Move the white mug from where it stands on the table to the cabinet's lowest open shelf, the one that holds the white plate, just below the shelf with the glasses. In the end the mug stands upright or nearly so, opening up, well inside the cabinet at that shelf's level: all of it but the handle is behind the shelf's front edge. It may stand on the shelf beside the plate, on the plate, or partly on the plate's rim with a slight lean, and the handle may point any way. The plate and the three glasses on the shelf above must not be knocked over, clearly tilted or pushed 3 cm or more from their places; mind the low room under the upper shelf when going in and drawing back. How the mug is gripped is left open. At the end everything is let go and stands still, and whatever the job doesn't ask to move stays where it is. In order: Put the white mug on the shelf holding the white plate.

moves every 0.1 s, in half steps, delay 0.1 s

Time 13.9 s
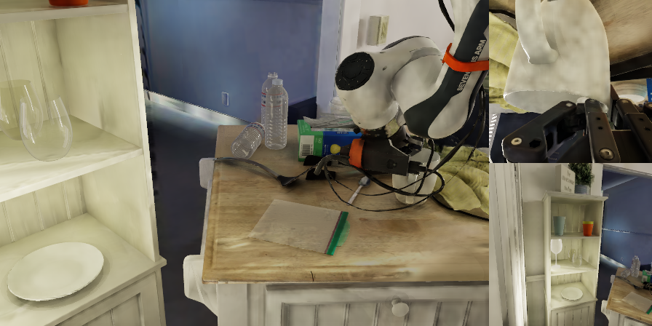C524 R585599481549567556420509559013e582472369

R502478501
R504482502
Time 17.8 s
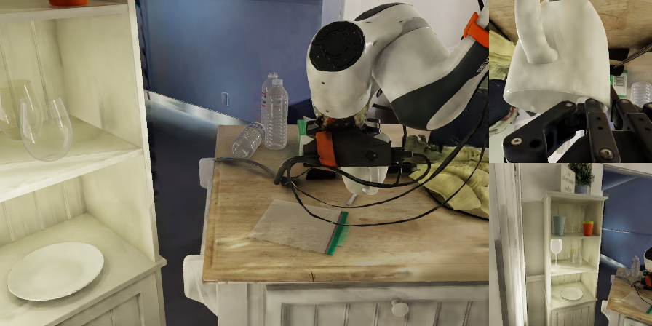C524 R545582454522565572403511520012e591464344

R433496443503476508490
R422498437503474508490
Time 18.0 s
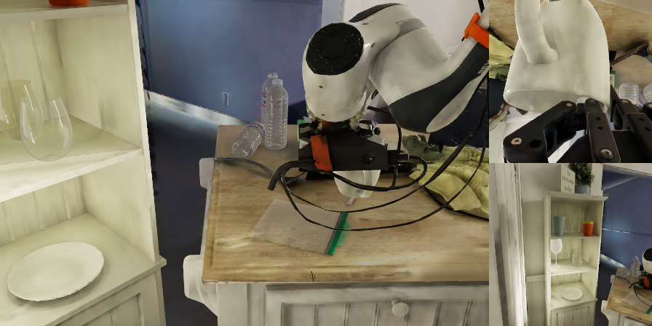C524 R540582451519565574402511516012e591463342

R437498447503478508490
R435498443503478508490
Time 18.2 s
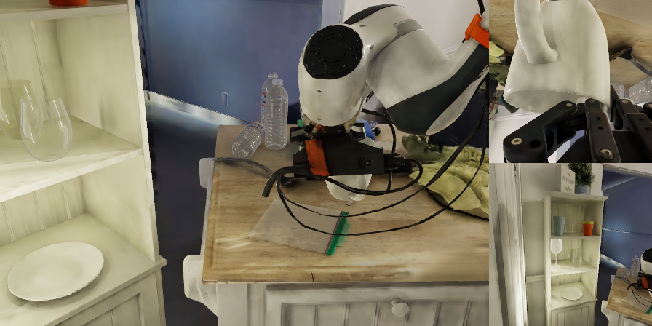C524 R534582447513565575401511509012e591463341

R433498443503476508490
R423498435503474508490
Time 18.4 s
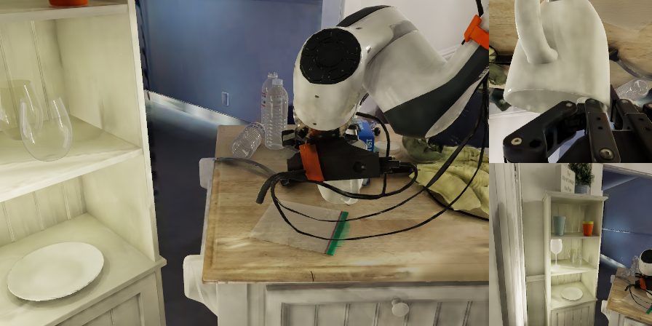C524 R529582444510564576401510504012e591463340

R438498445501478507490
R435500443501478507490
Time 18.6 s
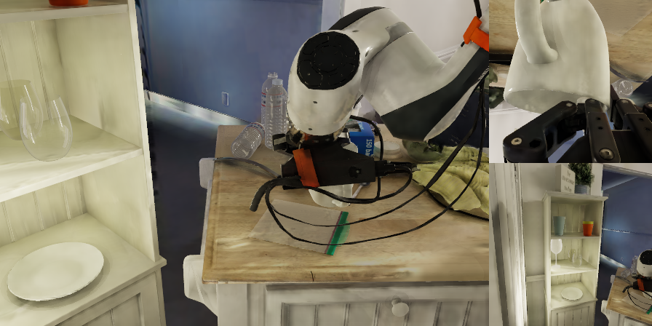C524 R525582441507564576401510500012e591463340

R431500442501476507490
R423500435500472509490
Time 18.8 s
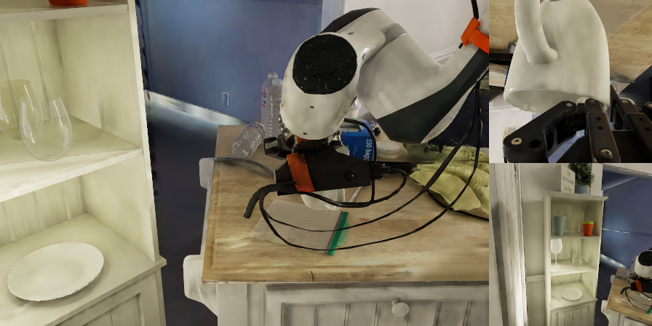C524 R521582438503564577401511495012e590463339

R438500445500478509490
R436502444500478509490
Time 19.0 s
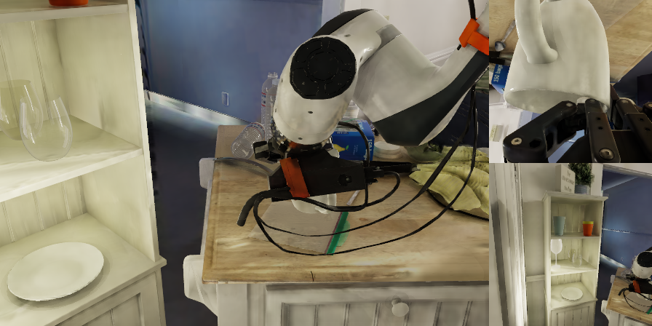C524 R515582434498564577401510489012e590463339

R433502443499476506490
R423504435499472506490
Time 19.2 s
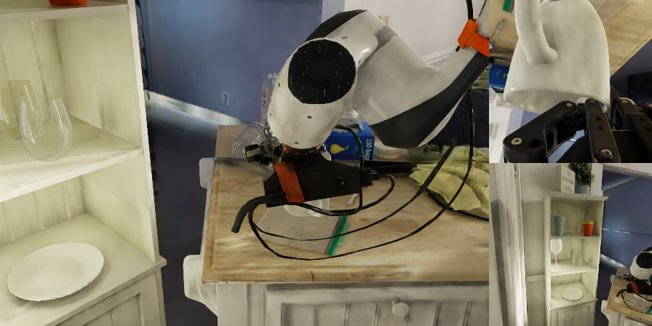C524 R511582431494563577402510485012e590463339

R436504446498478508490
R430504448498478508490
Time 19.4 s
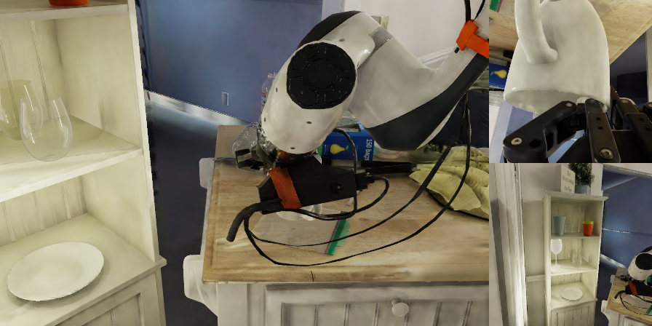C524 R506582426490563577403510479012e589463338

R424506447498476508490
R413506441498472508490
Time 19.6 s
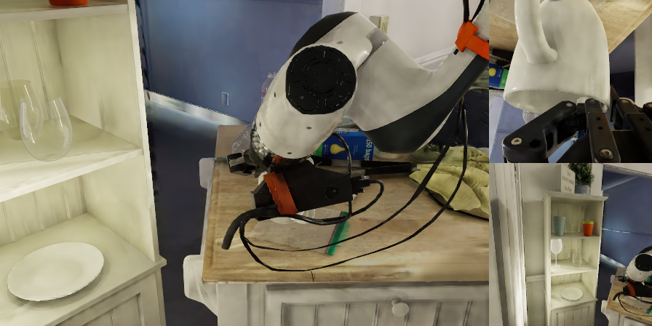C524 R502582423486563577404510474012e589463338

R426508452496478507490
R422512450497478505490
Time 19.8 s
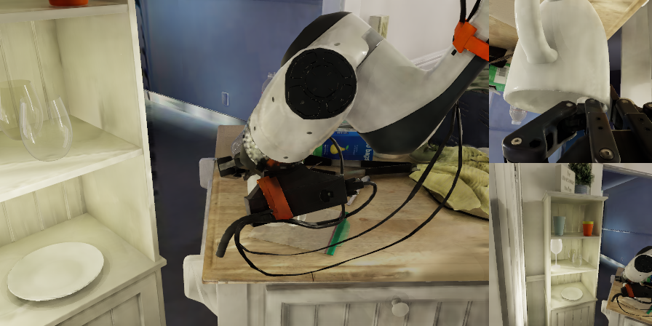C524 R496581418480562576406509467012e588463337

R416514449495476504490
R405516444495472504490
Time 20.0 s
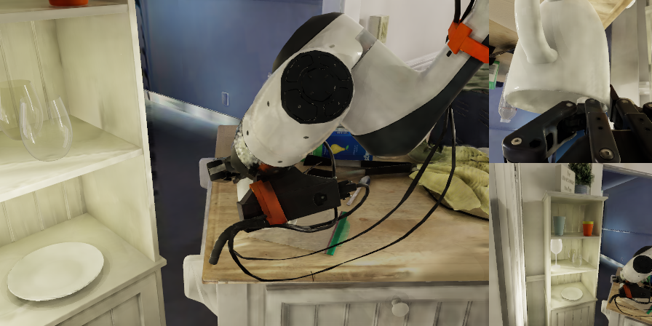C524 R492581415477561575407510463012e587464338

R420516454495478506490
R418518453495478506490
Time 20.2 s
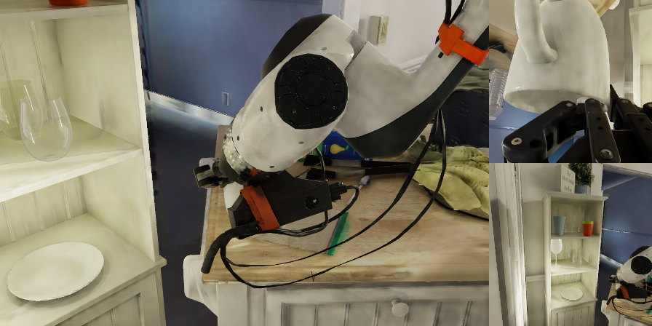C524 R487581412473561574409510459012e585464338

R414520453495476506490
R404520446495472504490
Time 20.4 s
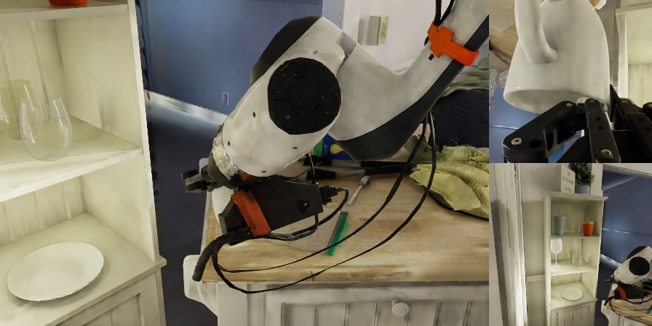C524 R482582409469561573412510454012e583464339

R419520456495478504490
R416522454493476505490
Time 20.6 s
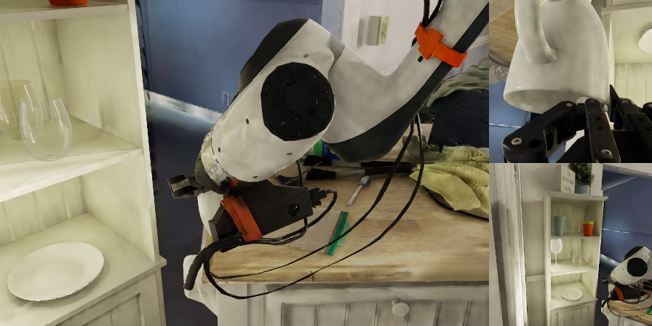C524 R477582407466560572414510450012e581465340

R410524456493476505490
R403524452493472505490
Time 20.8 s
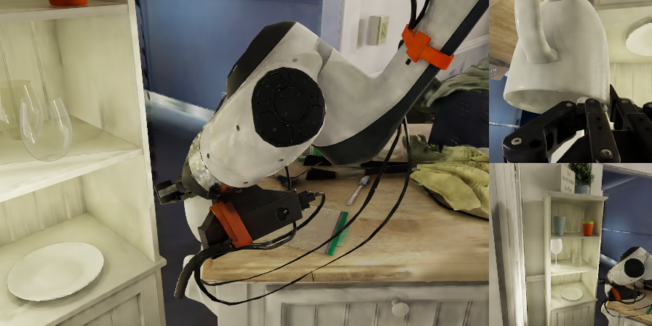C524 R472583404462560570417510446012e579465341

R419524460493478505490
R414528462494476503490
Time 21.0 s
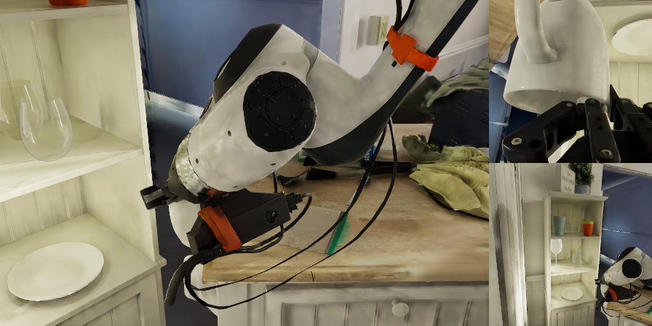C524 R465583401457560568421510440012e575466343

R409530462494476503490
R399532461492472503490
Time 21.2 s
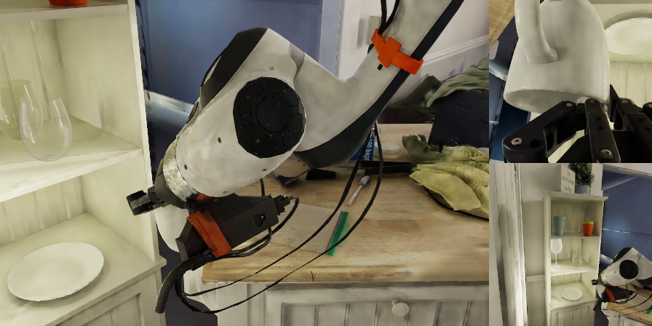C524 R461584399455559566423511437012e573467344

R416530466491478504490
R412536474491476504490
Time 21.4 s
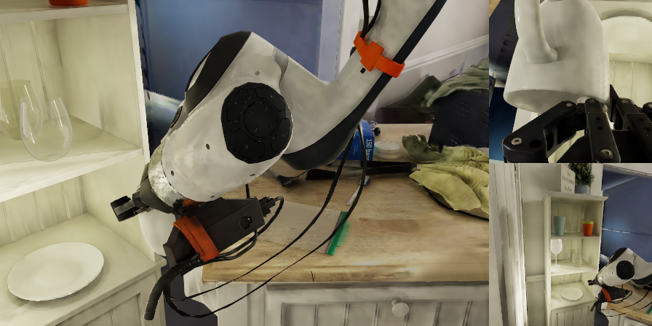C524 R455585397451559564426511433012e569469345

R409540480492474503490
R398544483492472503490
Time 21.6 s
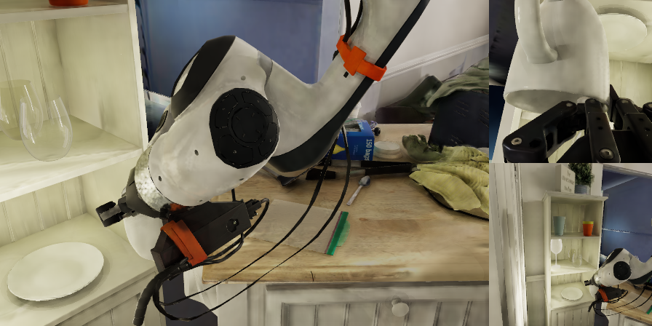C524 R448586396447559561431511429012e565471348

R416540483490478502490
R416546497490478502490
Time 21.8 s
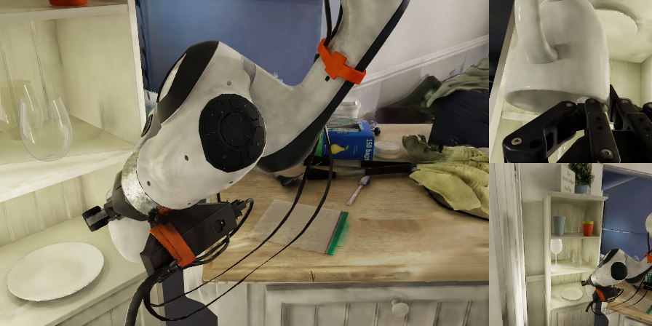C524 R442588396444558558435512425012e561473350

R416552506490474502490
R409556516490472502490
